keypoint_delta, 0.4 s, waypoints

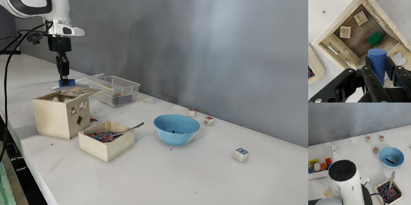R -346 169 711, 0 100 1, -56 0 83, 28. Camera 362, 1 32 95, 100 -5 0

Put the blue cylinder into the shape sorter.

R497498475484500522514501475
